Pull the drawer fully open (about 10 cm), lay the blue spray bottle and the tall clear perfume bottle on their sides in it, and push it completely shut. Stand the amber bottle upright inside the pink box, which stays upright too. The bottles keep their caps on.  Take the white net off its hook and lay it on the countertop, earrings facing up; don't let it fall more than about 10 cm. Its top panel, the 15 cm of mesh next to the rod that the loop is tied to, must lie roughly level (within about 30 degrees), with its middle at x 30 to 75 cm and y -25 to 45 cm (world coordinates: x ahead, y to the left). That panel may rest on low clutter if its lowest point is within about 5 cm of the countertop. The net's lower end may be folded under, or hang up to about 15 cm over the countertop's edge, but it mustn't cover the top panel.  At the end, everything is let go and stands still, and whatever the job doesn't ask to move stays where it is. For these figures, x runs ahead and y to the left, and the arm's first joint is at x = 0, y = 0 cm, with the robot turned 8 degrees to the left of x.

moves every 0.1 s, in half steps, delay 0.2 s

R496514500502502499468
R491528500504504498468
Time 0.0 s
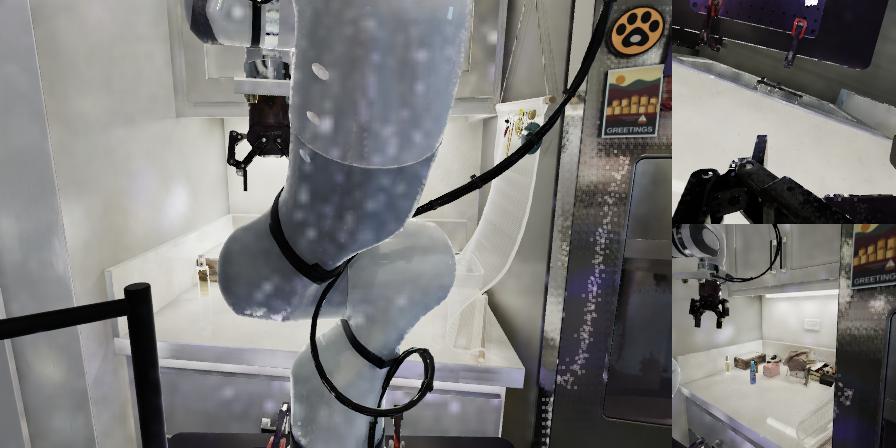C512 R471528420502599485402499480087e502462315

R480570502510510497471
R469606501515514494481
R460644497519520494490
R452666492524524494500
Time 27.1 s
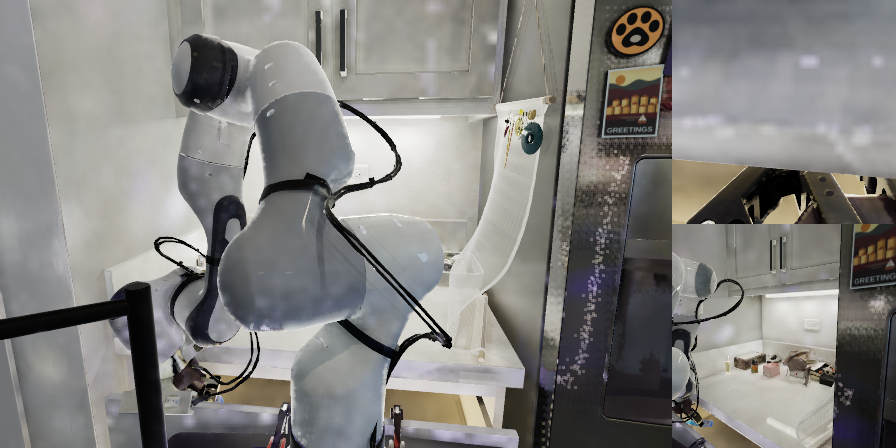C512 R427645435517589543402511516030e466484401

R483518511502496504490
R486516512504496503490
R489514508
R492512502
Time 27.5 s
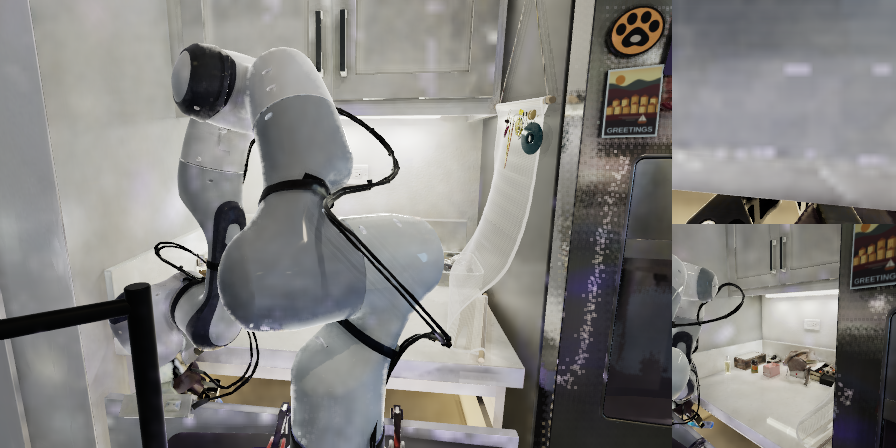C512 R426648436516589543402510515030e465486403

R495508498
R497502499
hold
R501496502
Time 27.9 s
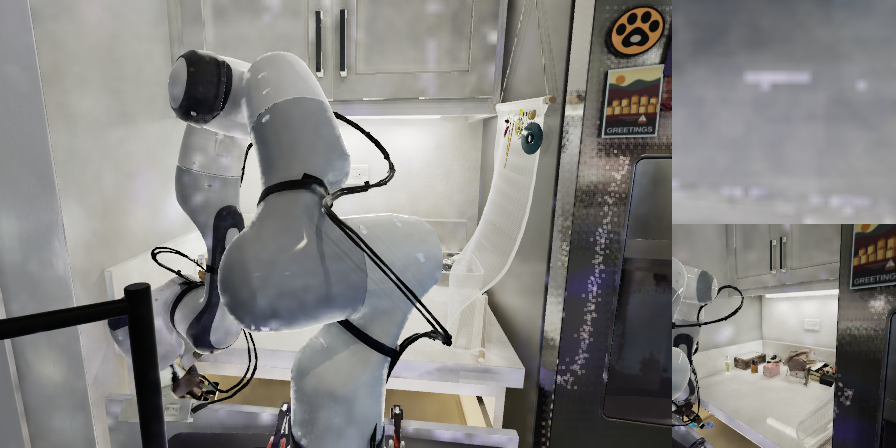C512 R425650437515589544402510514030e464488403

R503496501
hold
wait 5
R502496499498500501519
R502496499498500501519
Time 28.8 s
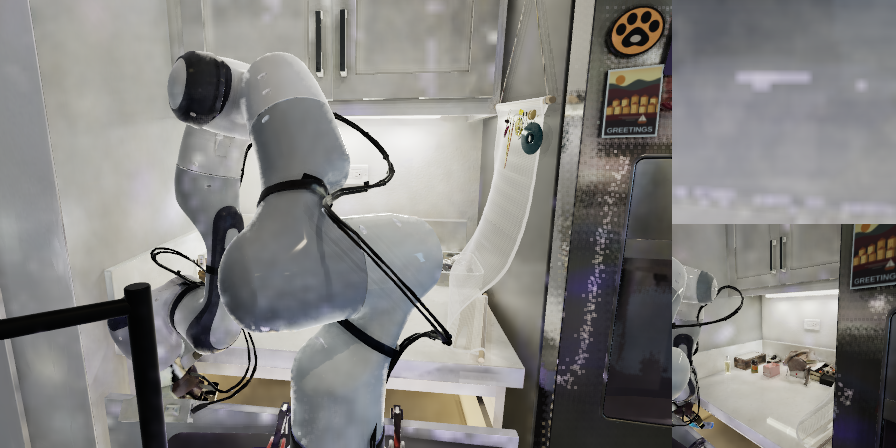C512 R425650437515588544402510514030e464488403

R502496499498500501519
R502498499498500501513
R503498496
R503500496
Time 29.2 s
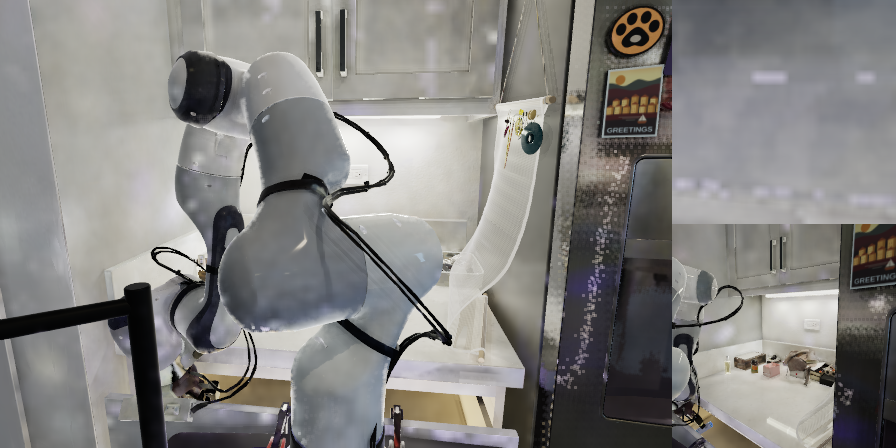C512 R425649437515589544401509514047e464488403

R503500496
hold
hold
hold
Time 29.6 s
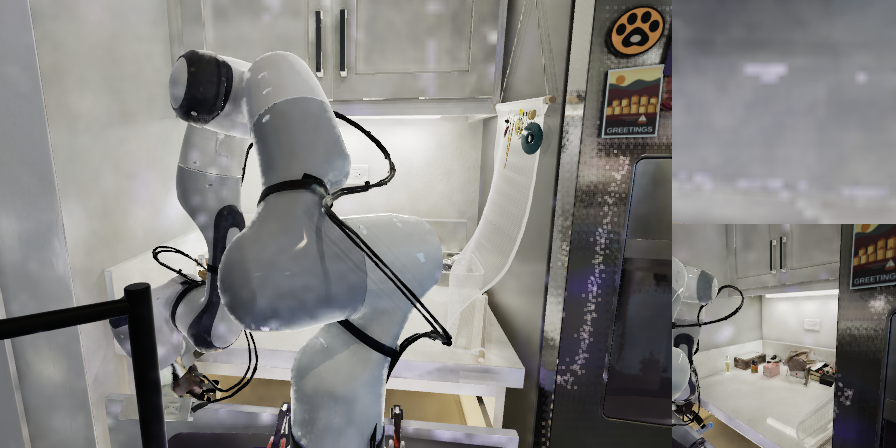C512 R425649437515589543401509514049e464487403

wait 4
R499488494
R497474486
R495452473
R492432464
R487416455
R482406451497502499500
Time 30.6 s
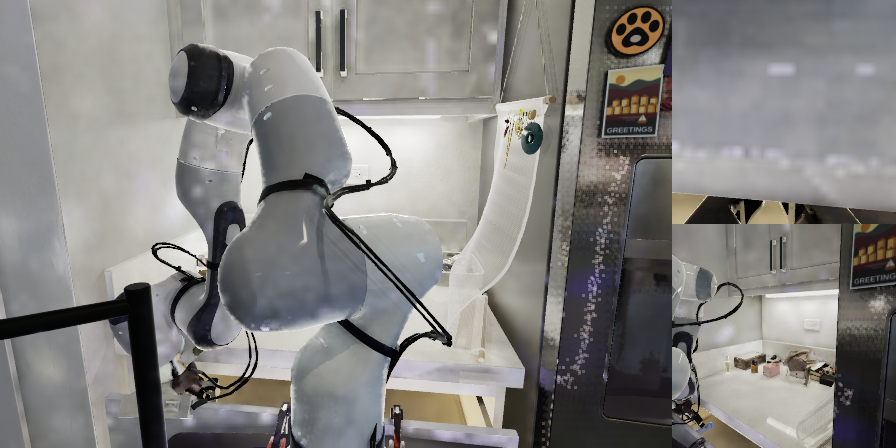C512 R424645435514589543401509513049e465484400

R478400448495502498500
R476398447491504500500
R477396449488504502500
R479394452483504507500
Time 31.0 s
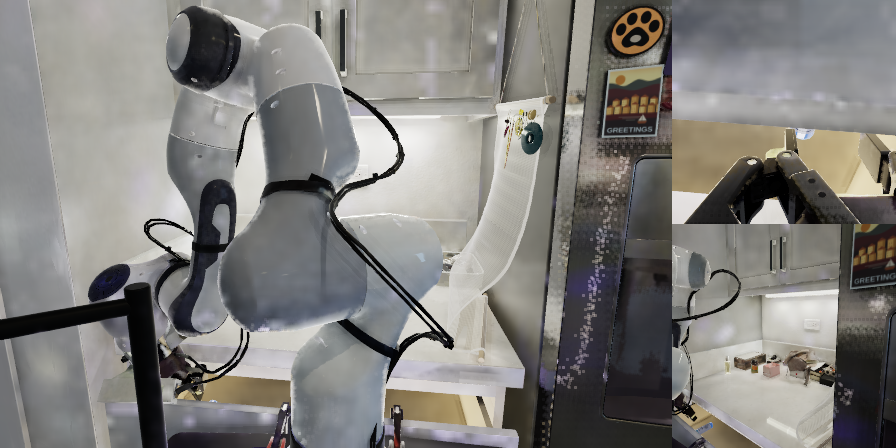C512 R420634429513590542401509513049e468476393

R481390456481502511500
R482388459477502512500
R486388471476508515500
R488390482476514518500
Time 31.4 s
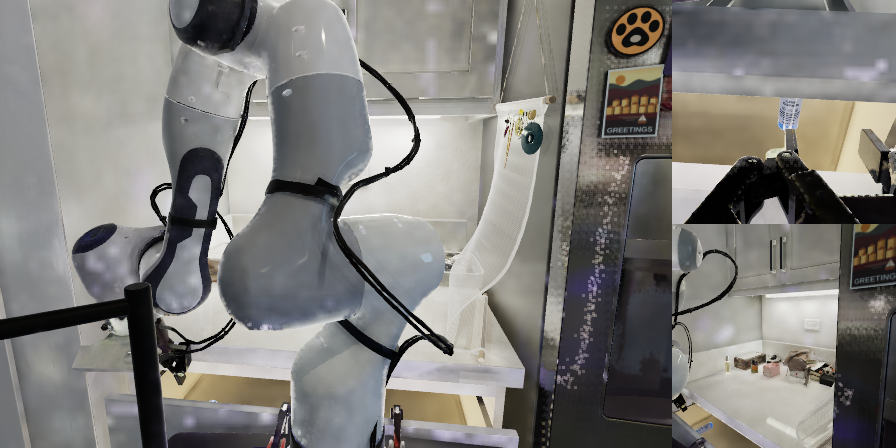C512 R415620422510594533401506513049e475467381

R496396514475528521500
R502402542474542523500
R505404577472560529500
R507406601469574531500
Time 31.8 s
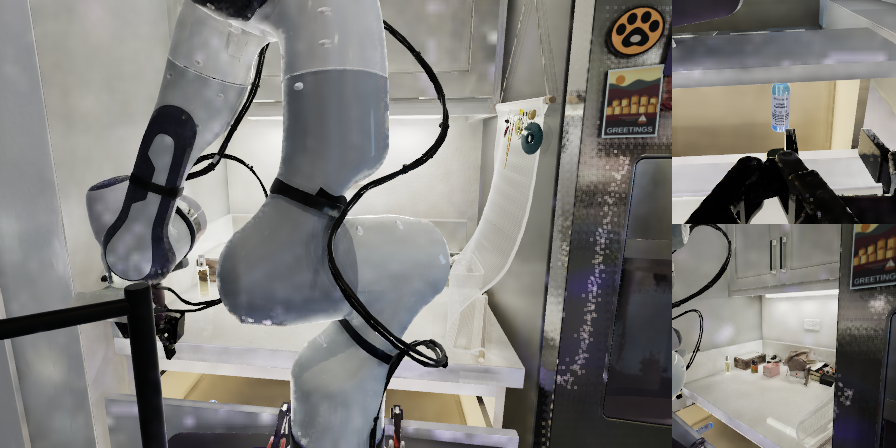C512 R412604421503598518403499523049e482459368

R503406614463582532500
R495404621459584534500
R489404622456586536500
R485406622454586537500
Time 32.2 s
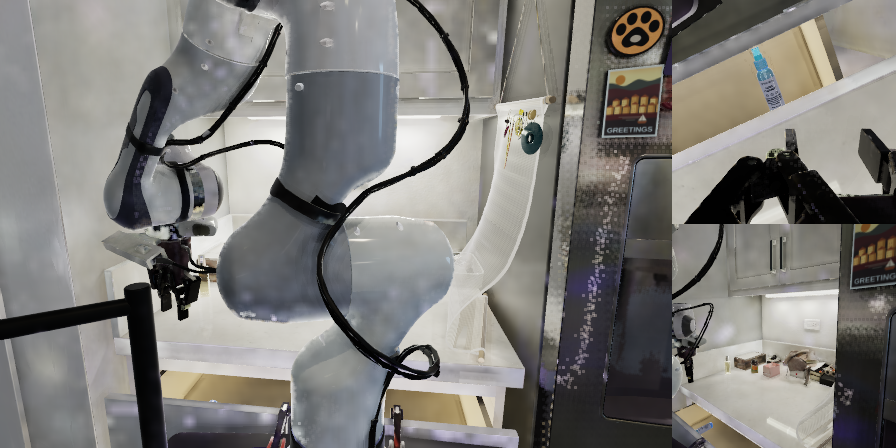C512 R416589437491599507419488558049e487457362

R480414630455586538500
R474426637454588541500
R473452651458580541500
R474474665462572539500
